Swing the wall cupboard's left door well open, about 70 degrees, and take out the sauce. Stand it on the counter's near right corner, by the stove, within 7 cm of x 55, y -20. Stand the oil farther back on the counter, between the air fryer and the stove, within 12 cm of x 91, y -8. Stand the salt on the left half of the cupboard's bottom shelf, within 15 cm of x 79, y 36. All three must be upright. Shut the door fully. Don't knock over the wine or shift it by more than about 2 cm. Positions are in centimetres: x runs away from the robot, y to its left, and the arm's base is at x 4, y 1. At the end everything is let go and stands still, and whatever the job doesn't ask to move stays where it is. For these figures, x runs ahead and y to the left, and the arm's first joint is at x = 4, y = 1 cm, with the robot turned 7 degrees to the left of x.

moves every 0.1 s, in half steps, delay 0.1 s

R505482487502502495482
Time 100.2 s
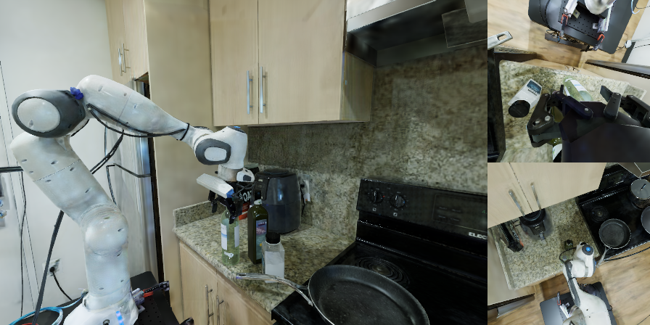C509 R479587444480597514423476559088e386489385

R510466471503504492482
R522432449506510481485
R534402428511514472495
R548378430516520464500
R555368440518522458500
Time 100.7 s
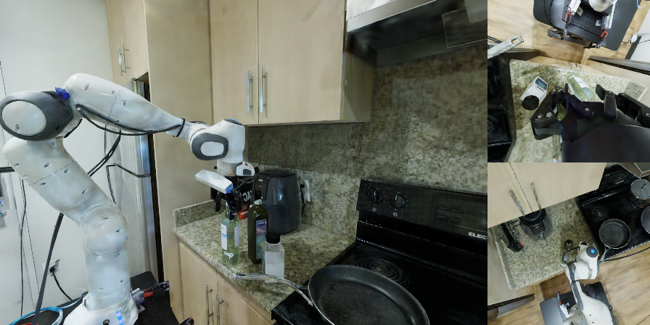C509 R483579439488598518424480561070e381491382

R560382473518524456500
R565402502517524456500
R564432531513522463500
R560456551508520467500
R556478566507518472500
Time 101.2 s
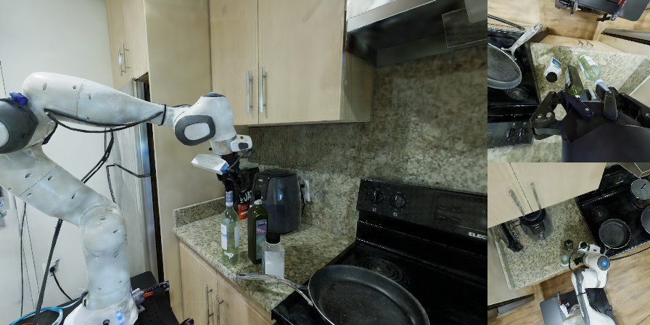C509 R495559437517594530428491569070e370495375

R552488570508516476500
R540496554506512484500
R535500550506510488500
R532500547506508490500
R529500546506508490500
